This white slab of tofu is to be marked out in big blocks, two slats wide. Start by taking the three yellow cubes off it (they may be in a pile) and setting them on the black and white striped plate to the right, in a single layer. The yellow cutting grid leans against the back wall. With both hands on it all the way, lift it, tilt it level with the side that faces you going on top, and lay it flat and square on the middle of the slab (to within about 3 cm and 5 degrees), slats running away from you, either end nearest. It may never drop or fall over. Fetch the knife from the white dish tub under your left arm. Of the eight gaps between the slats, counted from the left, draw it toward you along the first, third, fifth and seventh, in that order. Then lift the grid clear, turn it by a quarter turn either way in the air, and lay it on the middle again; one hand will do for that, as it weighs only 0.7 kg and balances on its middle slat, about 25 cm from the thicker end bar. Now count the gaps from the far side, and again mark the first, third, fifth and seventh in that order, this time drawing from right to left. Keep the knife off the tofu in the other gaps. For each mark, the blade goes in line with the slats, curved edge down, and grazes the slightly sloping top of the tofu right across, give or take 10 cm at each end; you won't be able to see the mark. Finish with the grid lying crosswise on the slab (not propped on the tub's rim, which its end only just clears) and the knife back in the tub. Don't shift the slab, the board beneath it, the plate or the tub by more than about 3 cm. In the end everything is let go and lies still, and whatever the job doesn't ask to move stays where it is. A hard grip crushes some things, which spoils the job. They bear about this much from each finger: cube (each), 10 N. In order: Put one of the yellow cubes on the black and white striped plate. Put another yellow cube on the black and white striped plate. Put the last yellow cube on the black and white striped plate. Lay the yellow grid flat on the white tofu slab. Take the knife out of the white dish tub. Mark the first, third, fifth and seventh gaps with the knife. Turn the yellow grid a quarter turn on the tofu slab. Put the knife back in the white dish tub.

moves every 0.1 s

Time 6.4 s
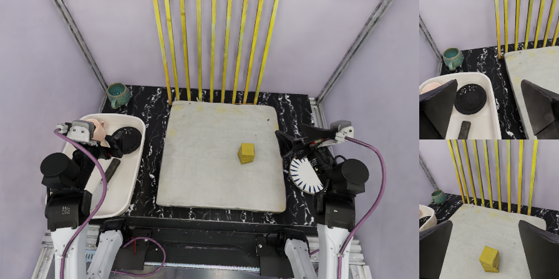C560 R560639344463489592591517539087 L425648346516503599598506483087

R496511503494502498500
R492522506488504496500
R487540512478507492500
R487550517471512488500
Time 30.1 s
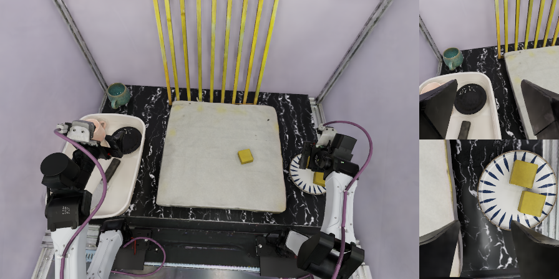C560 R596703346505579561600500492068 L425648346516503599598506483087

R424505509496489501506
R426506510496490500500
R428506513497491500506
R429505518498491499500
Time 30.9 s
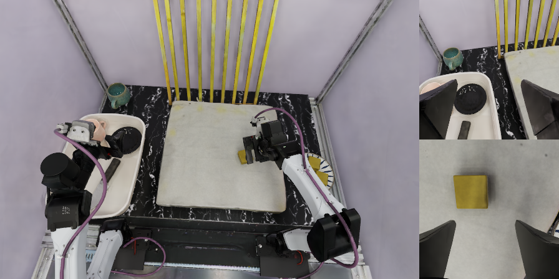C560 R548709355483584552596502528078 L425648346516503599598506483087

R476500518505500500500
R489503514505502500500
R499499511505504500500
R503498509504504500500
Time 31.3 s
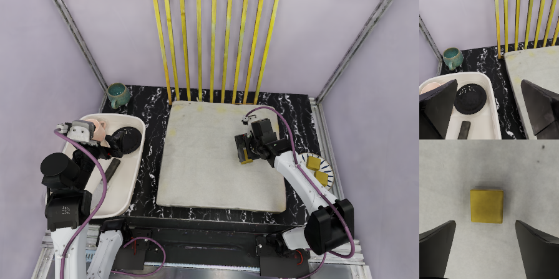C560 R542710359481582554595502530078 L425648346516503599598506483087

R505500505502504499500
R505501503501503499500
R505501502501503498500
R505501502501503498500
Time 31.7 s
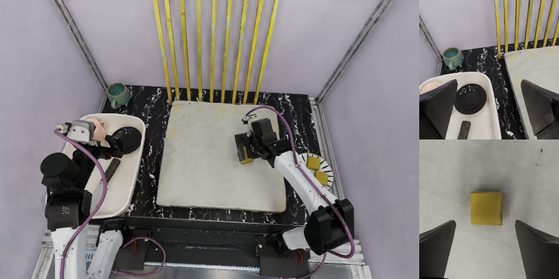C560 R542709359481581555595502530078 L425648346516503599598506483087

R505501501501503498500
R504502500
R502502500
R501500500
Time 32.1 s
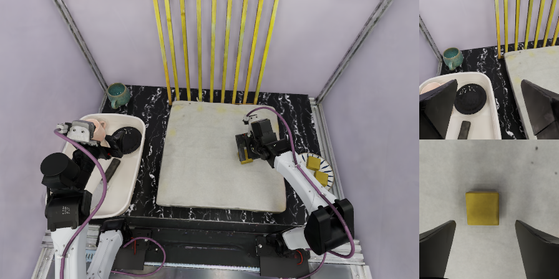C560 R543710359484581556596500527078 L425648346516503599598506483087

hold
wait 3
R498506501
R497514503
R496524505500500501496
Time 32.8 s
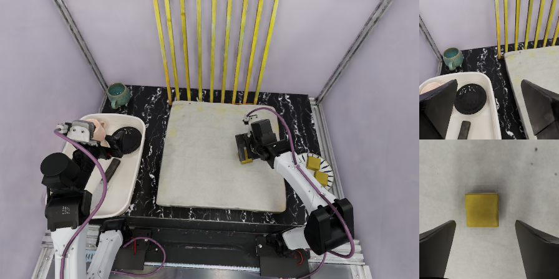C560 R543712360484581556596500527078 L425648346516503599598506483087

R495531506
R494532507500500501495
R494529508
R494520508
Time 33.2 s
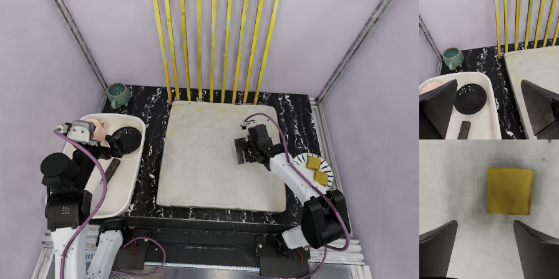C560 R543722361485582555596500526074 L425648346516503599598506483087

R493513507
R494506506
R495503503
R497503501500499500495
